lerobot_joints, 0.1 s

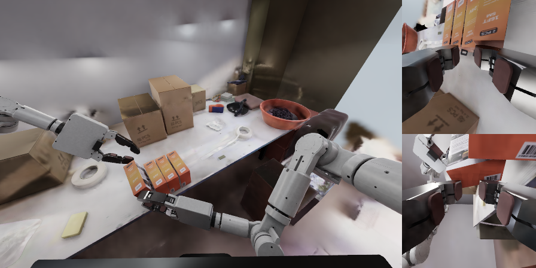R joints -24 94 123 105 116 71 -141, 327 245 99, 27 96 0, 0 0 -100, 45. L joints -19 23 23 -75 35 -77 -35, 512 333 148, 9 -73 -68, -52 54 -66, 45. Torso joints 121. Base. Camera 56 2 639, 79 1 -62, -1 -100 -2
{"right_j1.pos": -23.6, "right_j2.pos": 94.4, "right_j3.pos": 123.0, "right_j4.pos": 105.0, "right_j5.pos": 116.2, "right_j6.pos": 71.1, "right_j7.pos": -140.9, "right_grip.pos": 45, "left_j1.pos": -18.6, "left_j2.pos": 23.0, "left_j3.pos": 23.1, "left_j4.pos": -75.3, "left_j5.pos": 34.7, "left_j6.pos": -77.4, "left_j7.pos": -35.3, "left_grip.pos": 44, "t1.pos": 121.4, "forward.pos": 0.0, "left.pos": 0.0, "turn_left.pos": 0.0}

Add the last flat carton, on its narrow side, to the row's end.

{"right_j1.pos": -23.5, "right_j2.pos": 95.1, "right_j3.pos": 122.0, "right_j4.pos": 104.5, "right_j5.pos": 116.4, "right_j6.pos": 72.1, "right_j7.pos": -140.1, "right_grip.pos": 45, "left_j1.pos": -18.2, "left_j2.pos": 22.6, "left_j3.pos": 23.1, "left_j4.pos": -76.0, "left_j5.pos": 34.8, "left_j6.pos": -76.8, "left_j7.pos": -35.1, "left_grip.pos": 44, "t1.pos": 121.4, "forward.pos": 0.0, "left.pos": 0.0, "turn_left.pos": 0.0}
